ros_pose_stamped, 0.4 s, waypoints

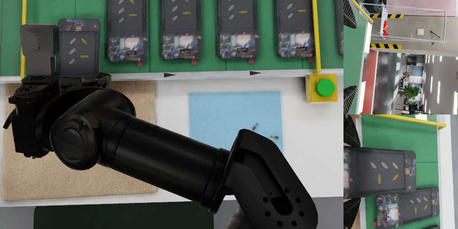R 516 1 85, 48 -2 -88, -5 -100 0, 86. L 497 362 165, 100 9 -4, 9 -99 8, 94. Camera 341 -201 840, 12 2 -99, -2 -100 -3
right_pose: {position: {x: 0.5159, y: 0.0012, z: 0.0850}, orientation: {x: 0.969, y: -0.024, z: 0.245, w: 0.006}}
right_gripper: {position: 0.0862}
left_pose: {position: {x: 0.4967, y: 0.3615, z: 0.1648}, orientation: {x: -0.718, y: -0.059, z: -0.694, w: 0.004}}
left_gripper: {position: 0.0945}

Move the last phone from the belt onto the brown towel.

right_pose: {position: {x: 0.4626, y: -0.0115, z: 0.0812}, orientation: {x: 0.970, y: -0.014, z: 0.242, w: 0.001}}
right_gripper: {position: 0.0696}
left_gripper: {position: 0.0946}
